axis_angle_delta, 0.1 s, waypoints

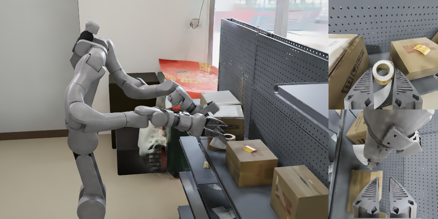R 435 -322 199, 94 17 -31, 30 6 95, 39. L 493 -230 101, 73 -16 -67, -21 -98 0, 78. Base. Camera -46 -1848 875, 13 93 -34, 99 -14 0

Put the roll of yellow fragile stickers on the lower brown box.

right position: 0.0 0.0 0.0; rotation: -0.15 -0.91 0.38 0.5; gripper: 4.0
left position: 0.0 0.0 0.1; rotation: 0.69 -0.45 -0.57 0.6; gripper: 7.1
base: 0.0 0.0 0.0
